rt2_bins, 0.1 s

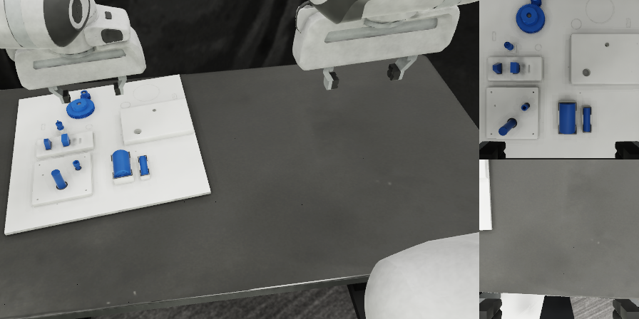R 334 -242 320, 1 -2 -100, 2 -100 2, 78. L 521 162 195, 0 1 -100, 8 -100 -1, 78. Camera -122 5 700, 66 -11 -75, -17 -99 0

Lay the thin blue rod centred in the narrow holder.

0 128 128 128 128 128 128 0 128 128 128 128 128 128 0
